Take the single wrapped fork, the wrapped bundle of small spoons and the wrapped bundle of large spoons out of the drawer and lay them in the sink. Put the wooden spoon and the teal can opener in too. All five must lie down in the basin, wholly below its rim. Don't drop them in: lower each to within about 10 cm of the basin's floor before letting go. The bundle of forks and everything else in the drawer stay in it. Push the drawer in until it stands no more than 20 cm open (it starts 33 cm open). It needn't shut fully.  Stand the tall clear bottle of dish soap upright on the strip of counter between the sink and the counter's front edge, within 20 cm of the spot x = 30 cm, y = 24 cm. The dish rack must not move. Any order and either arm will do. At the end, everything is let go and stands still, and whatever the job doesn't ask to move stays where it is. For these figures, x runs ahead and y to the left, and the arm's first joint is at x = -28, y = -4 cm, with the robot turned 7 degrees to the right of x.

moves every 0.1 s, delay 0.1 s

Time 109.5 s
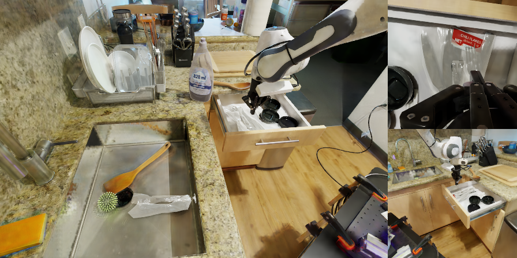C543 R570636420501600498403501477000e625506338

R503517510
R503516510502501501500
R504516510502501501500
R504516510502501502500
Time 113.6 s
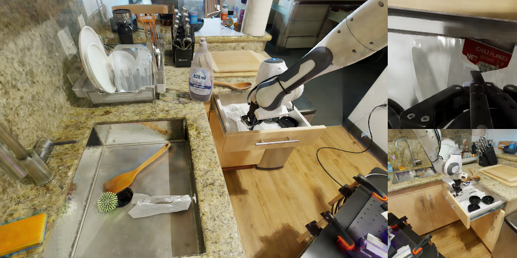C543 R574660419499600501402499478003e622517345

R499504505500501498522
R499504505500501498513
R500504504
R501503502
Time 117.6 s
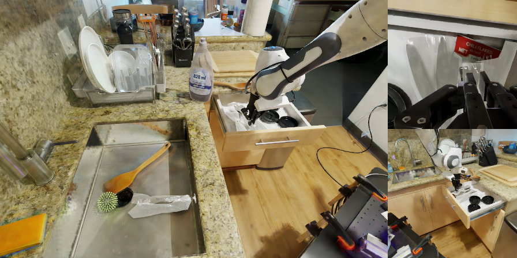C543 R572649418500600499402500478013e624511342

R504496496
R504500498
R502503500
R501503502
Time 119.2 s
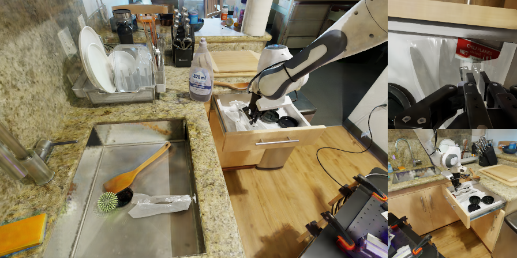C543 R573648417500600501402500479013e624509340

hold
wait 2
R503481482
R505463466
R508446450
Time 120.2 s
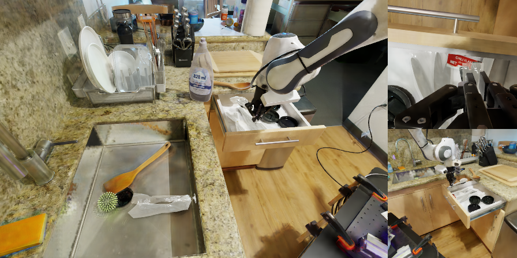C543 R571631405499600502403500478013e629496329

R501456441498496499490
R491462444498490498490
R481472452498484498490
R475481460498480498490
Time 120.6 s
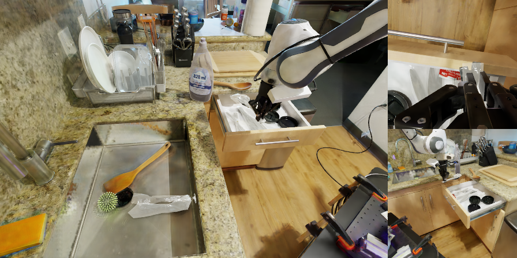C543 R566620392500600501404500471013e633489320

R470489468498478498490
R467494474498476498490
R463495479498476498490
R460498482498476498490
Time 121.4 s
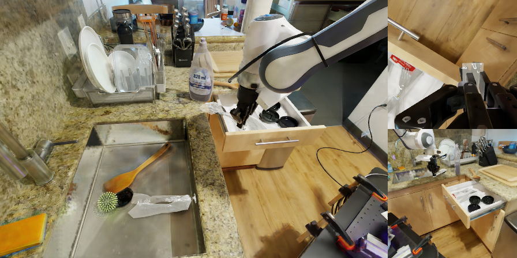C543 R542617378500600500426500433013e626492318

R455502485498476497490
R455501485498476497490
R454501485498476497490
R453501485498476497490
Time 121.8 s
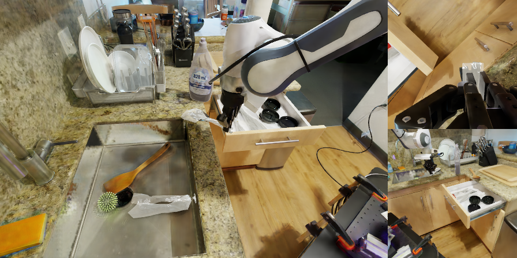C543 R527617372502600500445501416013e619497320

R453501486498476498490
R453501486498476498490
R453501486498475497490
R452500486498475497490
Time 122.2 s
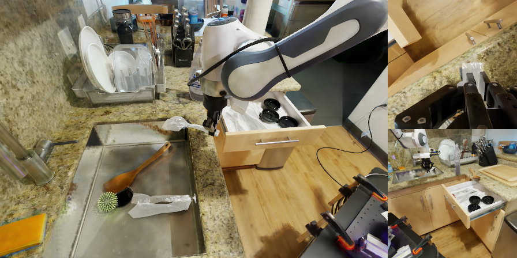C543 R515617367503600500463502407012e613503321

R451500486498476497490
R450500486498476498490
R450503486498475498490
R450505486498474498490
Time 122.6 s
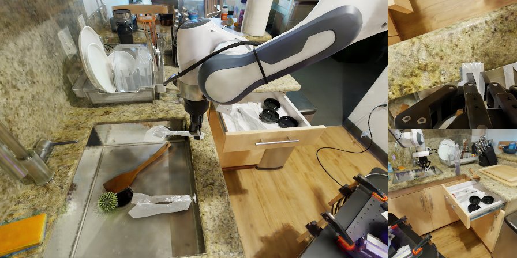C543 R500617362505600501488502401012e604513322

R454513487498475498490
R457520489498476498490
R467532492498482498490
R475540495498489499490
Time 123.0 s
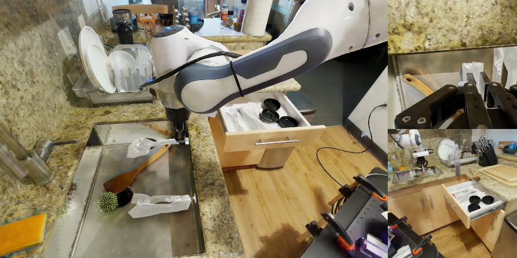C543 R490621358506600502507502400012e597523321

R485546499498494499490
R492548501498496499490
R495547503499497500490
R495546503499497501490
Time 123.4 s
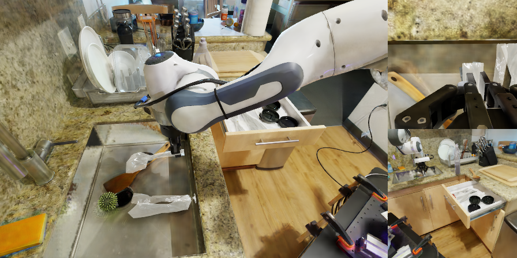C543 R489636357509600501510500401012e593534322

R495546503500497502490
R496544504500497502490
R495532504500497502490
R495528504500498502490
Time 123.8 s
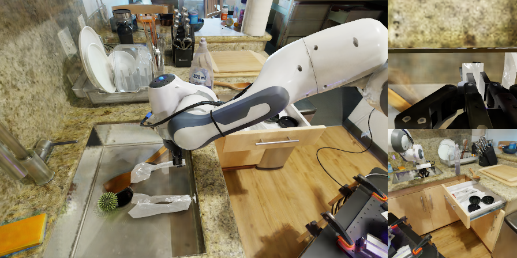C543 R490651357509600500510499401012e591541323

R494523504501498503490
R493521504501497503490
R494517503501497502490
R494515502501497502490
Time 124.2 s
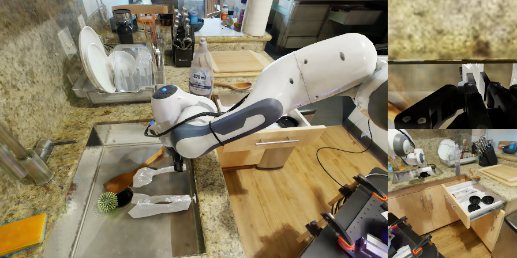C543 R490657357508600500510499401012e590545323

R493513502501498502490
R493511503501498502490
R493510503
R493510503
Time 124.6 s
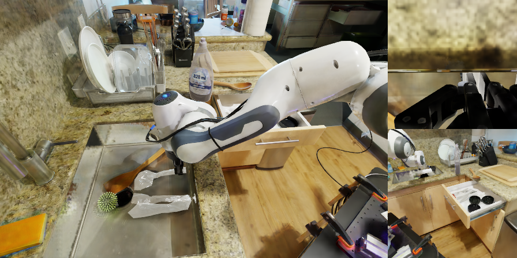C543 R490661357508600500510499401012e590548323

R493510503
R494510503501498502490
R494507503501498502490
R494504503501498502522
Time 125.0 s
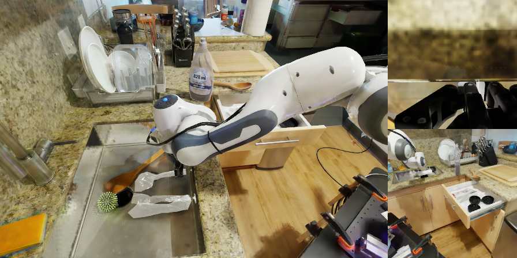C543 R490664357508600500510499401012e590550323

R494501503501498502522
R494500503501497502522
R495500502500498501512
R498501501
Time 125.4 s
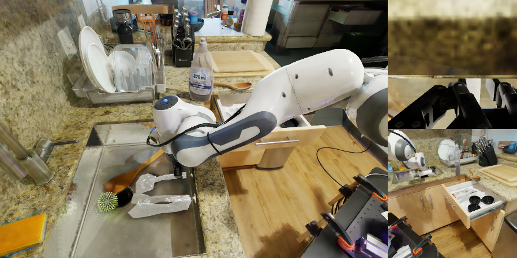C543 R488663358507600501512500401035e589551323

R499502500
R501502500
hold
hold
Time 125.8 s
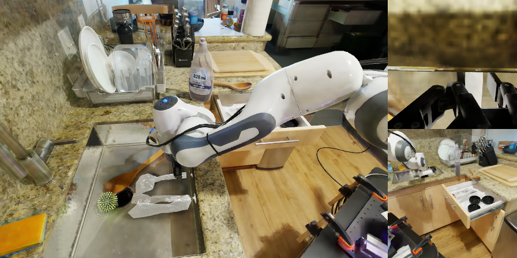C543 R488664358507600501513501401035e589552323

R500499498
R500499498
R501499498
R501499498
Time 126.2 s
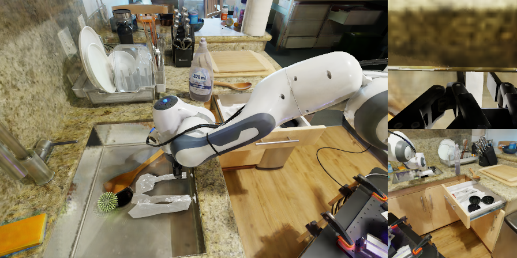C543 R488664358506600501512500401035e589552323

R502500499
R502500499
hold
hold
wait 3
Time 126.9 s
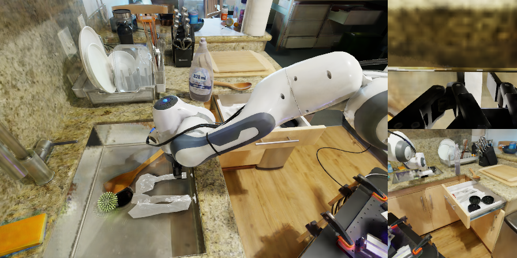C543 R488664358506600501512500401035e589551323

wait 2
R500475500
R500451500
R501428500
R503413498
R507408496
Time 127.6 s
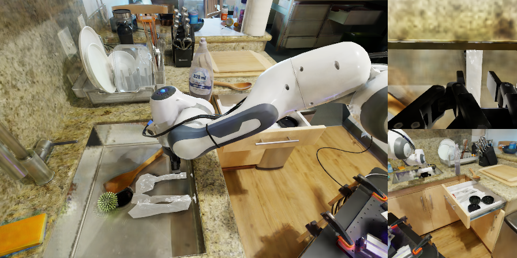C543 R486650359506600502512501401035e590545322

R511410494
R525424498
R538437503
R550460508498499500492
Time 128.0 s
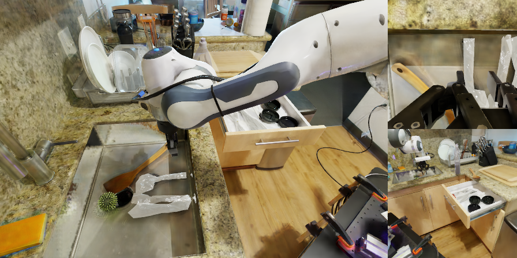C543 R487626360505600502512501401035e594530322

R558477510498499500492
R561490510499499501490
R560498508
R559500506500499503492
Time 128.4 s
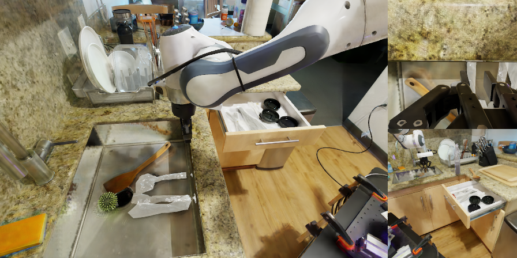C543 R501621366507600500512500401023e603517325

R557499505500499504500
R557497505500499504492
R556496505500499504500
R556495504500499504493
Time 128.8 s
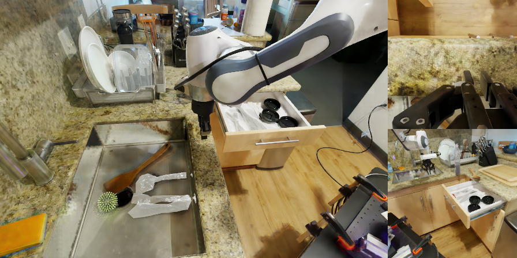C543 R515622371506600500511499401014e611508326

R554495504500499504500
R554497504501498505493
R553499504501498505500
R552503504501498505491
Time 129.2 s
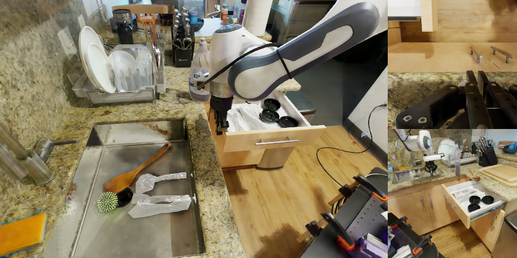C543 R529623376504600499511499401006e619501326

R551507503501499504495
R548513502501499504495
R545517501501499504500
R541523501501498503500
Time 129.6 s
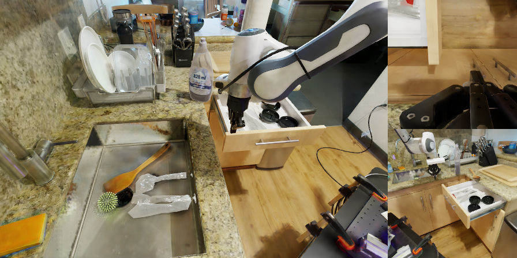C543 R543627380502600498511498401001e625497327

R538527501502498503500
R534531501502498503500
R531534501502498503500
R528537503502498502500
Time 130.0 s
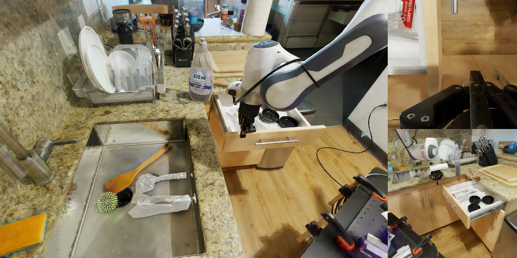C543 R553636382501600498511498401001e627498329

R526540505502498502500
R519535514503498502500
R512529522502498502500
R503517530502497502500
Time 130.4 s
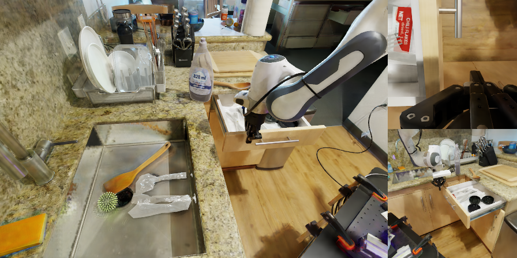C543 R561646385502600498510498401001e627500333

R496509536502497503500
R490504543503497503500
R489503546502498502500
R489503550
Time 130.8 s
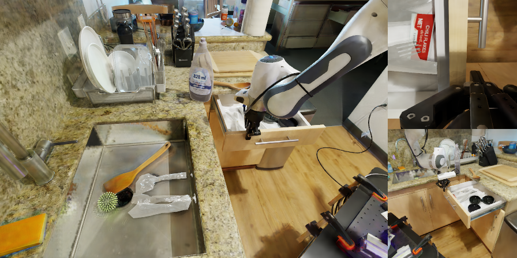C543 R561648395500600499511499401001e627505338

R489502554
R488502556
R488503556
R489503552
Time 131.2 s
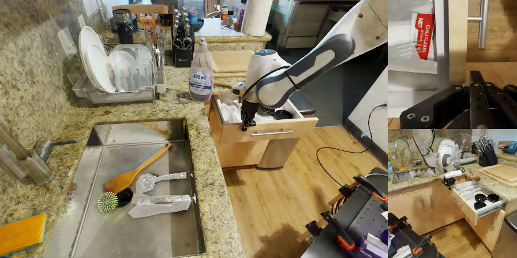C543 R560648409500600499511499401001e626511343

R489504546
R490504539
R491504526
R492504521
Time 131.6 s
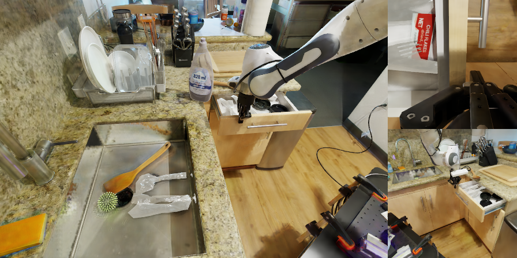C543 R558648421500600500511500401001e626517348

R493503517
R494502516
R495502515
R495502515
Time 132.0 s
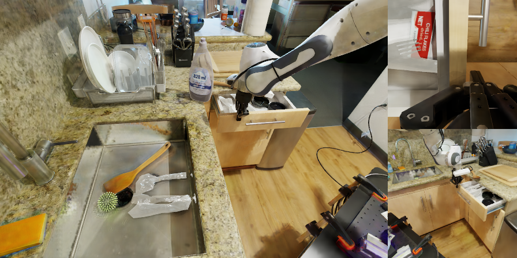C543 R557648425500600499511499401001e625521349

R496502515
R496502514
R496502514
R496501511
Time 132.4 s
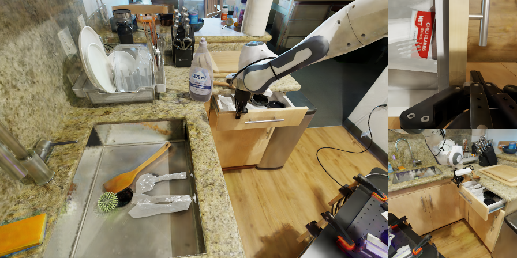C543 R557648428500600499512499401001e625523351

R497501508
R497501505
R498501503
R498501503
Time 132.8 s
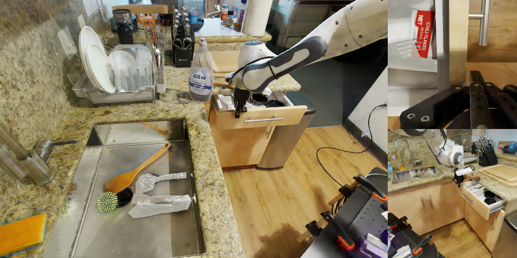C543 R556648430500600500512500401001e624524351

R498501502
R498501502
R498501502
hold
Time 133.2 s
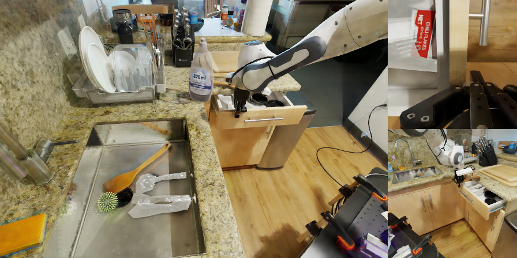C543 R556649430500600500512500401001e624525351

hold
hold
hold
hold
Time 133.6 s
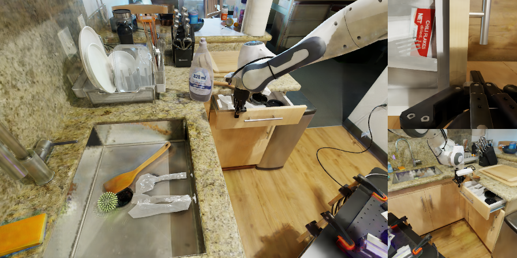C543 R556649430499600499512499401001e625525352

hold
R501476496
R501452492
R501430499503504504523
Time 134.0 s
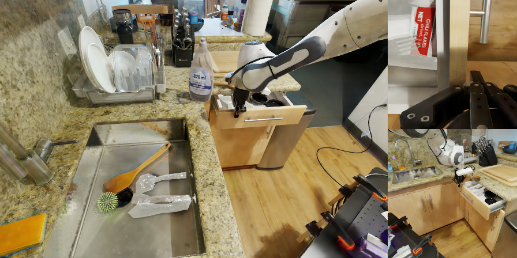C543 R555647430499600499513499401001e626523351

R502415506505509508523
R505419517506512511539
R507431521505515512529
R506455527505515513519
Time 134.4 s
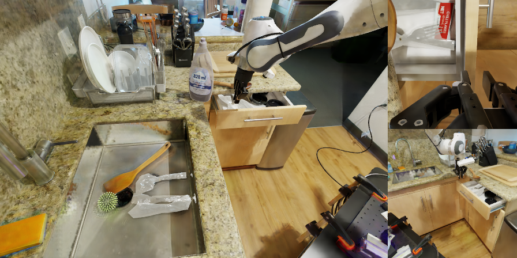C543 R553623438490599506506507400033e630515349

R502474531505515513509
R497491534505515513500
R494499538505514513500
R490502540505513512500
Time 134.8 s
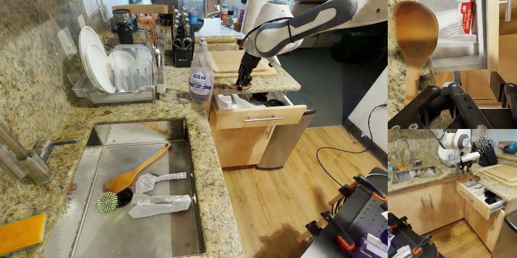C543 R555616449481597513494513401042e633513349

R489505539504511511500
R489505535503510510500
R489504525502508508500
R489503522502507507500
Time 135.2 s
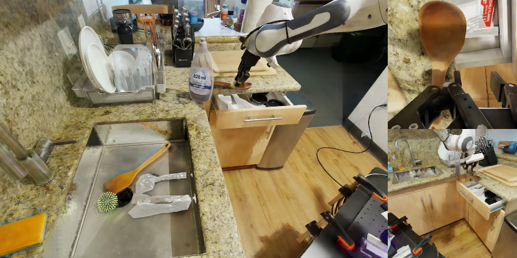C543 R554617459475595518486515402042e634518353

R489501519502507507500
R490501517502507506500
R491501515502506506500
R492501514502506506500
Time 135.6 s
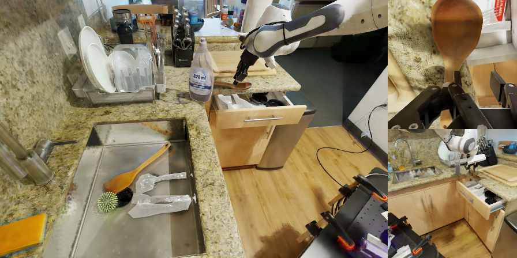C543 R553617463473594520483516403042e633522354

R492501513502506506500
R492501513502506506500
R492501513501506505500
R493500509501505505500
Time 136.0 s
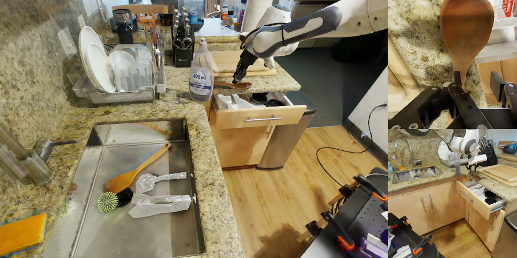C543 R553617467471593522480517403042e633524356

R493500507501504504500
R493500504500504504500
R493500502500504503500
R493500501500503503500
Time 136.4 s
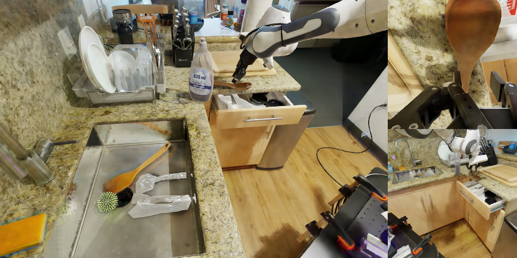C543 R553618468471593523479517404042e633525356

R494500500500503503500
R494500500500503503500
R496500500
R497500500
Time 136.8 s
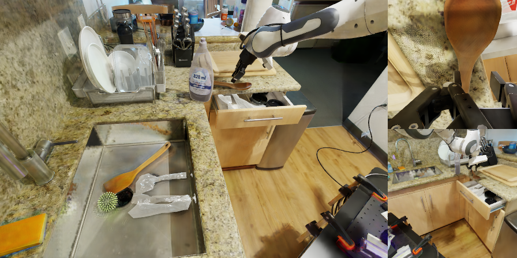C543 R552617468469592523476516404042e633525356

hold
hold
hold
R502500500
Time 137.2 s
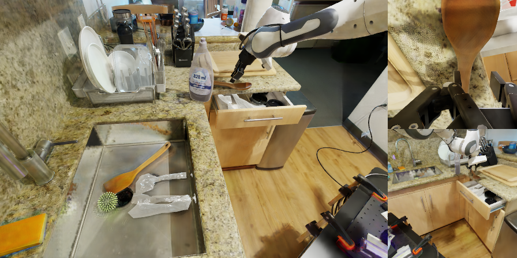C543 R551617468468592524476516404042e633526356

R502500500
R502501500
R502501500
hold
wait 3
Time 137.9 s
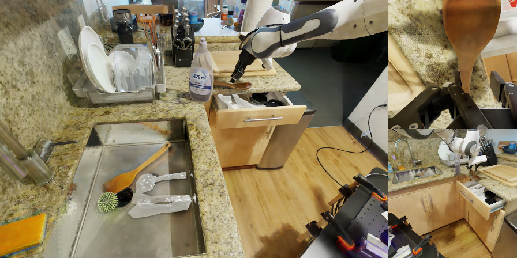C543 R551618468468592524476516404042e632526356

R496508505501500502500
R491517510501500504500
R488525513501499504500
R485529515501499504500
R484527515501498503500
